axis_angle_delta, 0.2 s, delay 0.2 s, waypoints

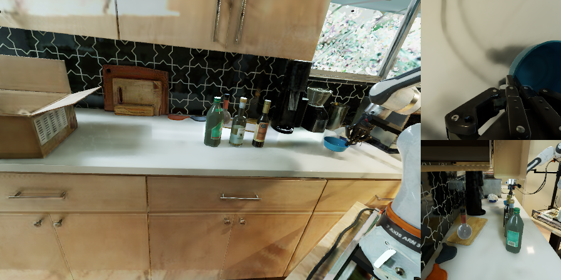R 303 -447 73, 21 16 -97, 72 64 26, 3. Camera 51 663 445, 69 -57 -44, -59 -80 10

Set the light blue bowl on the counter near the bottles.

position: -0.6 0.8 1.1; rotation: 0.80 0.59 -0.08 1.3; gripper: 0.0
